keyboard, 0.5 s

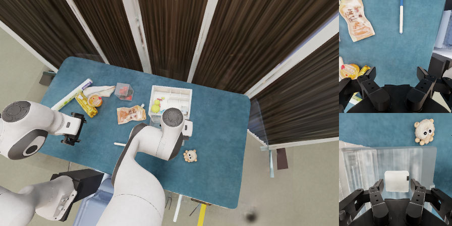R 10 789 126, 0 100 0, -13 0 -99, 57. L -437 724 125, 0 100 0, -15 0 -99, 85. Camera 956, 0 96 29, 100 0 0

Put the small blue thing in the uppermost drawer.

R> a2 r39 w1 x8
